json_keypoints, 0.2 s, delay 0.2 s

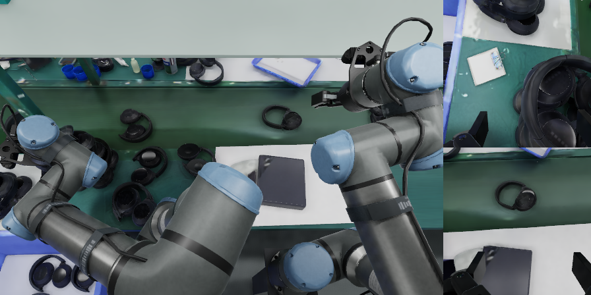R 371 -300 427, 51 -2 -86, -4 -100 0, 88. L 286 534 222, 15 44 -89, 98 6 19, 88. Camera -81 11 952, 52 -1 -85, -1 -100 1
{"right": {"points": [309.7, -297.8, 530.3, 372.7, -246.2, 427.0, 368.3, -353.7, 426.7]}, "left": {"points": [268.7, 481.5, 328.8, 339.0, 537.5, 232.8, 233.7, 530.7, 212.0]}}

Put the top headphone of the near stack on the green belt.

{"left": {"points": [283.9, 490.0, 309.7, 320.1, 545.1, 205.0, 260.8, 541.4, 199.6]}}
